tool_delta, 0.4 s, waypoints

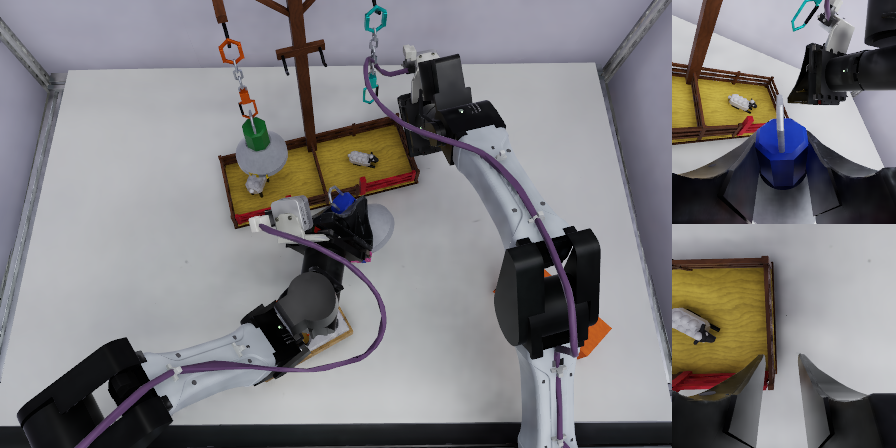R 134 816 484, -14 81 57, 97 -1 25, 30. L 5 713 315, 14 -1 99, 83 -55 -12, 36. Camera 899, -2 93 37, 100 2 0

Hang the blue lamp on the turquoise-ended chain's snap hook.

R491487529501499499499 L500500500500500500464
